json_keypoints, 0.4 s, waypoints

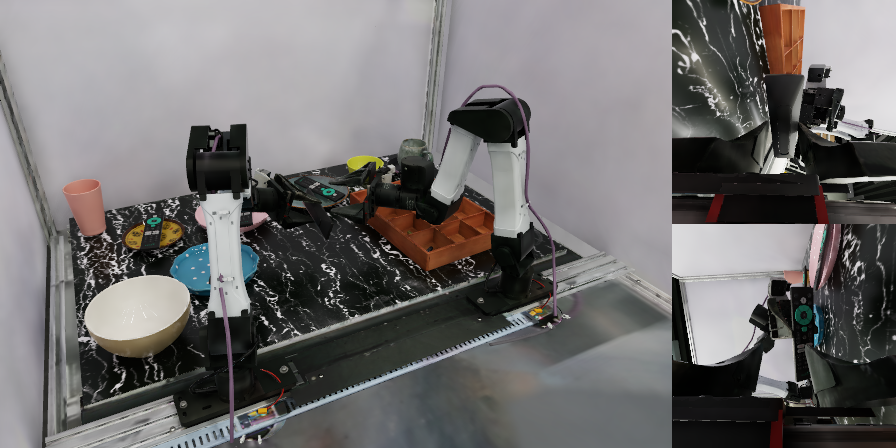R 334 -49 148, 69 72 -2, -2 -1 -100, 66. L 363 6 113, 13 -94 -31, -5 -32 95, 44. Camera -633 421 705, 78 -37 -51, -44 -90 0
{"right": {"points": [250.7, -135.5, 150.5, 334.7, -48.4, 190.7, 332.8, -49.6, 104.4]}, "left": {"points": [348.1, 119.0, 151.0, 361.7, -4.1, 143.4, 364.8, 16.3, 83.2]}}

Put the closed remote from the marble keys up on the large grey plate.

{"right": {"points": [257.5, -127.3, 156.5, 342.7, -42.7, 199.9, 342.7, -43.0, 112.7]}, "left": {"points": [354.1, 127.0, 161.4, 375.1, 7.4, 175.7, 376.5, 11.4, 128.4]}}
